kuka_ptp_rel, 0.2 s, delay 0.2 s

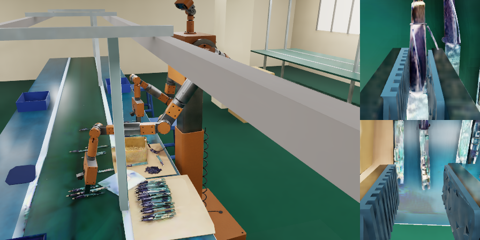R joints 98 -85 -91 -120 6 127 6, 240 -290 143, 1 0 -100, -2 -100 0, 25. L joints -122 -100 107 -54 3 76 -19, 630 262 55, 21 -2 -98, -2 -100 1, 10. Torso joints 261. Base. Camera 682 1627 878, -34 -88 -34, -93 36 0

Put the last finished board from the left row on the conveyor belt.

L: PTP_REL {A1 -0.54, A2 0.00, A3 0.10, A4 2.86, A5 -0.15, A6 -2.26, A7 -0.16}
L: GRIP(0.0)
